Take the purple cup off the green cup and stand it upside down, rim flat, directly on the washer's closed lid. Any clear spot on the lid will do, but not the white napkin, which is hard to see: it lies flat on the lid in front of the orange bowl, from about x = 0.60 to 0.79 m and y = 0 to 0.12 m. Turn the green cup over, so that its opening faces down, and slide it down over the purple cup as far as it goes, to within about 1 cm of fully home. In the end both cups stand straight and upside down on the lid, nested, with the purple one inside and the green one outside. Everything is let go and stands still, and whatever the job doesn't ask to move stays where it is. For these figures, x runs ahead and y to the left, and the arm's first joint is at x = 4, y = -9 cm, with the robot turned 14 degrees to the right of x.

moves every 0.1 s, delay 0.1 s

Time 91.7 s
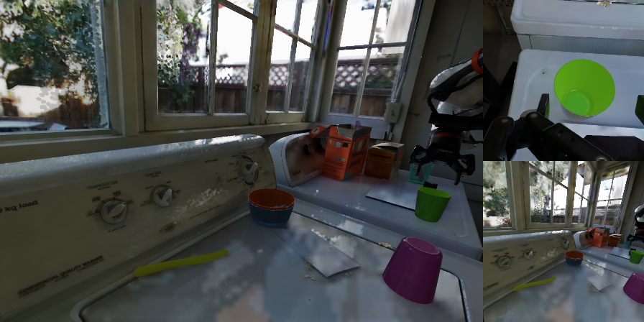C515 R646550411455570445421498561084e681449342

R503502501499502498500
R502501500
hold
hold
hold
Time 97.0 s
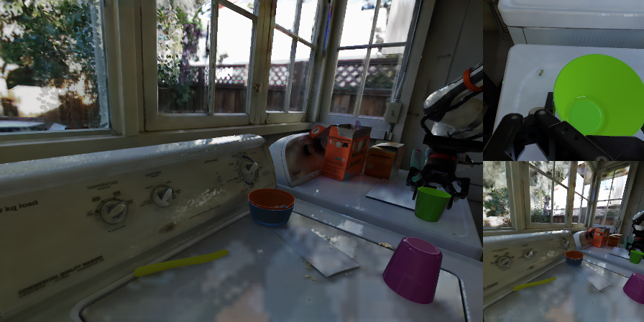C515 R640565405457573447422499562073e677448339

R500486494520500481490
R500485488522501480490
R501485483522501480490
R503488479522502480490
R504490478522502481490
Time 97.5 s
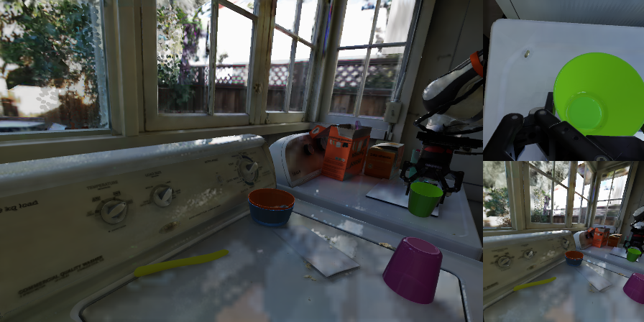C515 R637564408476593471421499561073e672439328

R505493479522502481490
R505495480521502482490
R506497481521502482490
R506498483522502482490
R506499485522501483490
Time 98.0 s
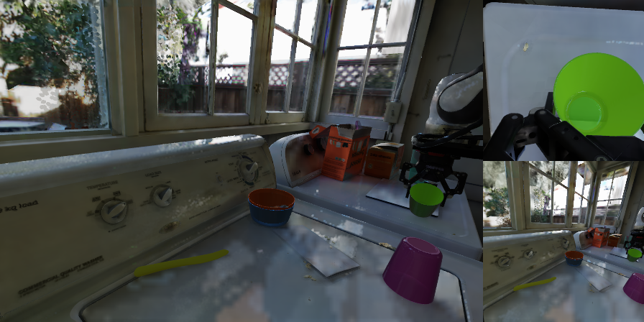C515 R637566405501600499421501561073e670432316

R505500487522501483490
R505501488522501484490
R505502489522502484490
R505503490522502485490
R504504493522501485490
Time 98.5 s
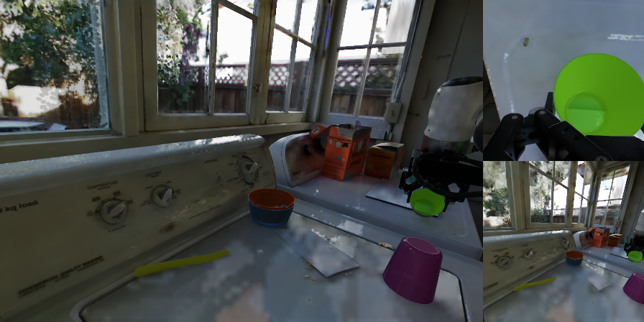C515 R637567404522594525421502561073e666430311

R503506495519501487490
R503507497516501489490
R505507499514502490490
R507505501512502491490
R508503502508502493490
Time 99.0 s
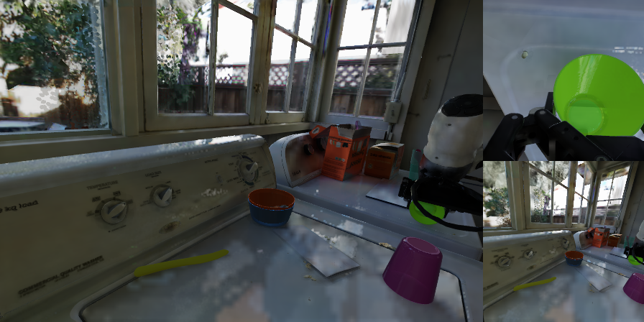C515 R636570402535582545421500561073e660431308

R508501503505502495490
R508500503503501497490
R507500503502501498490
R507500502502501498490
R505500501
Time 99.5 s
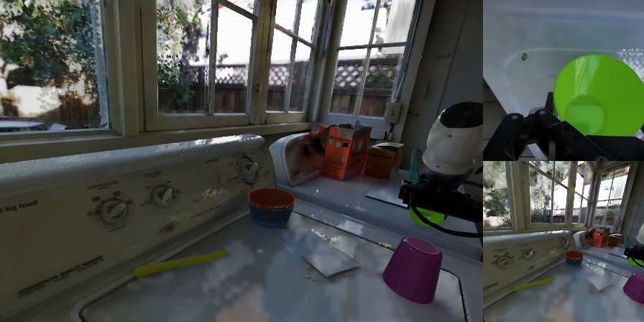C515 R637571402537580547421500562073e658432308

R504500500
R503500500
hold
hold
hold
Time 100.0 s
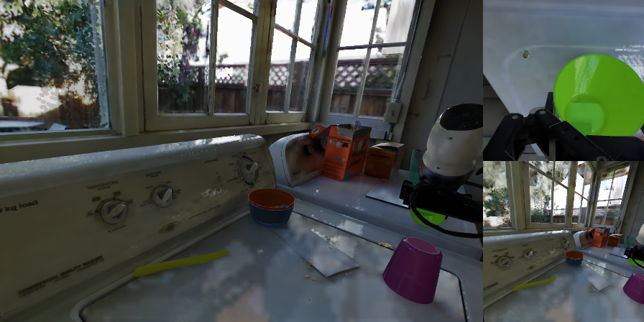C515 R638570403539579548422500562073e658432308

hold
R500500499500500500514
R500500499500500500512
R500500499500500500512
R499500499500500500507
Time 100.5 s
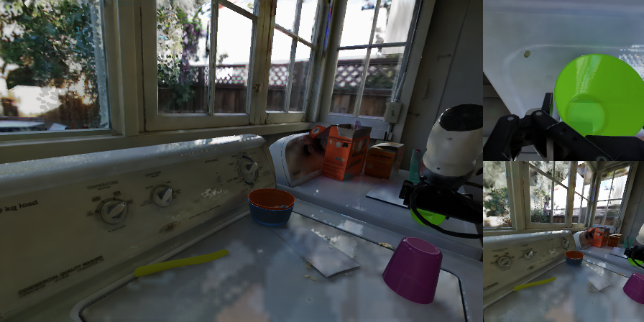C515 R639571403539579548422501563085e657433308

R497498500
R496497500
R497496500
R497496501
R498496501
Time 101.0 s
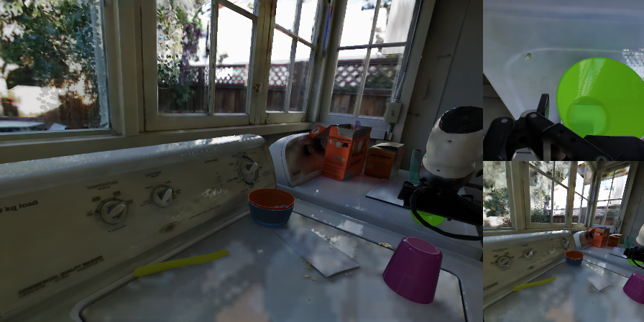C515 R639571402539578548422501562085e657433308

R499497500
R500498499
R500499499493500506500
R500500499487500511500
R501501499481499515500
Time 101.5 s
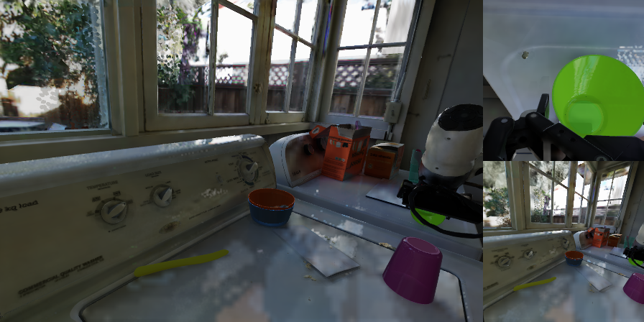C515 R638571403538581545423501564085e659432308

R501501499478498518500
R500500498478497519500
R498500497478497520500
R497501496479497520500
R496501498479497520500
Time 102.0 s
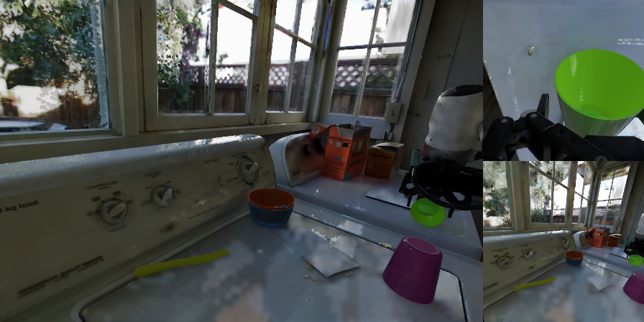C515 R639571402518596519424502564085e666431312

R497501500480497519500
R498500501479497518500
R497500502479497518500
R496501503478498518500
R496504505478498519500
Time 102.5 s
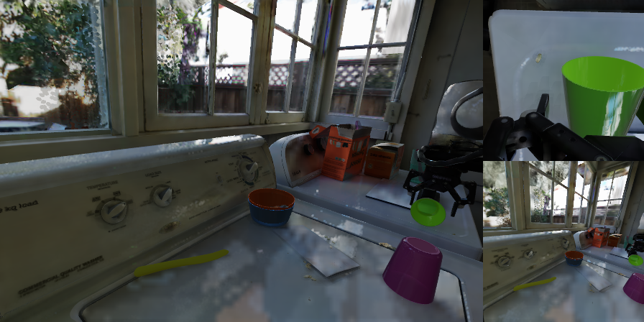C515 R639570400496600493423501563085e672432317

R496507507478498519500
R495508508478498519500
R495509509478499519500
R494509510478499520500
R494509510478500520500
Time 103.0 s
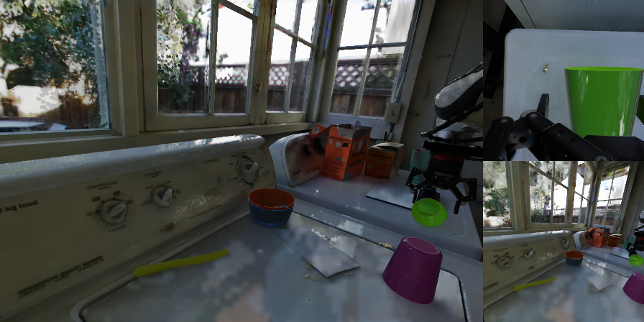C515 R639569399477592469422502563085e675436326

R494509511478500521500
R495509511478500521500
R495508512478500521500
R495508513479500521500
R495509513485500516500
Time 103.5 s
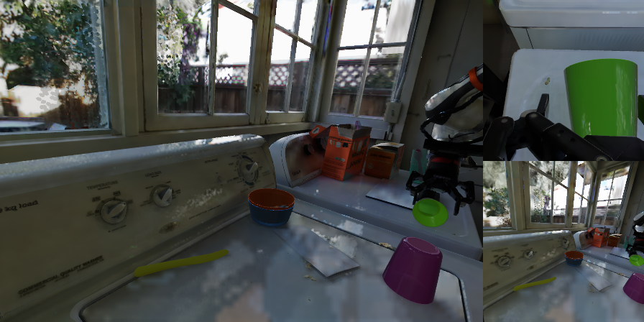C515 R639568398458570443421503562085e679447340

R495509513491501511500
R494508512496501507500
R493504510498501505500
R494502508499500504500
R496502507499501504500
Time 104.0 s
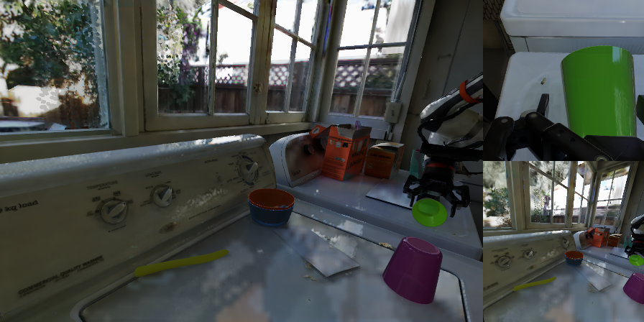C515 R638570400453563438421502561085e681455347

R498504506499501503500
R500505504
R501504502
hold
hold
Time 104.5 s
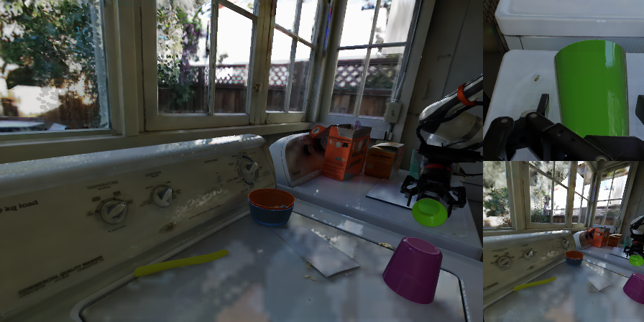C515 R638571402451561438422500562085e682457348

R499498499
R499498499
R500498499
R501499499
R501499499
R501499499
R501499499
R501499499
R501499499501500499460
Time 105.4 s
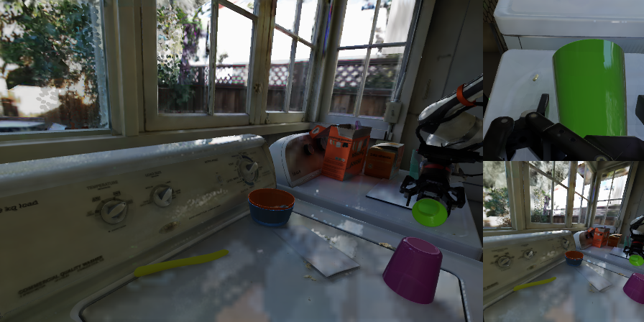C515 R638571402451561438422500562085e682458348

R501499499501500499460
R501499498501500499460
R501500498500500499460
R501501498500500499460
R502501497500500499460
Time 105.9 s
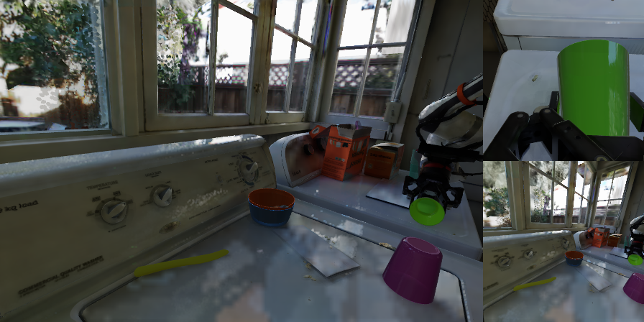C515 R637570402451561438422500562067e682457348

R502501497500500499460
R502501498
hold
hold
hold
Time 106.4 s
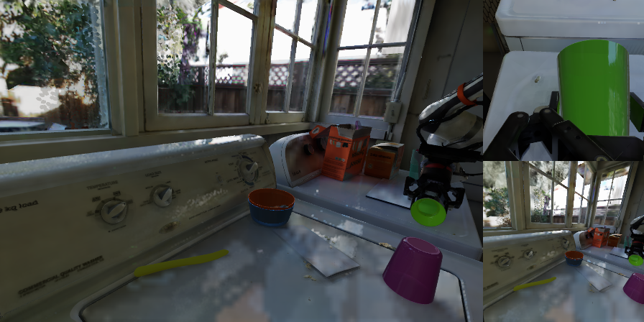C515 R638570401451561438422500562067e682456347

R496487496506499497490
R491472492512498495490
R485462484519496492490
R481456476523495490490
R478458468524495489490
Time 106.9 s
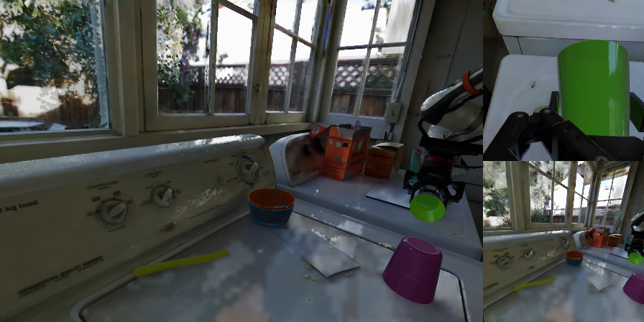C515 R634563400457572446420496559067e680447338

R478463463524496489490
R479469460524497489490
R480474460524497489490
R488483470517498492490
R486484470517498492490
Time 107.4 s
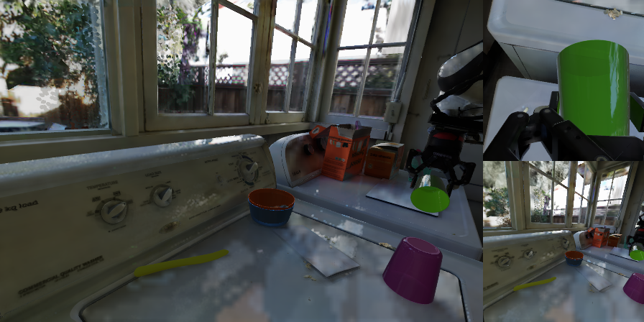C515 R624551388470590467415490551067e678429314

R484484473519498492490
R488489480515499493490
R482485476517498493490
R480483474519498492490
R484486481515499494490
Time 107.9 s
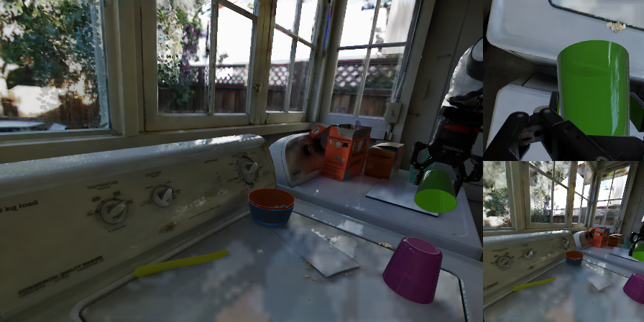C515 R618546380480597486412488545067e681423298

R480486476516499493490
R479485475519498493490
R484489483515499494490
R479489477517498494490
R477489476519498493490
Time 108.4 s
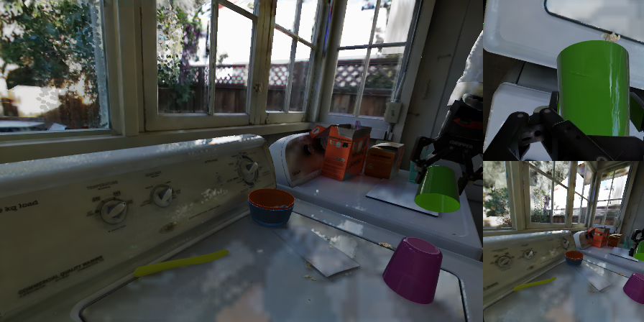C515 R611542370488599505409487539067e684421286

R481492482515498494490
R477493477516498494490
R475493476518498494490
R480495483515499495490
R477497480516498495490
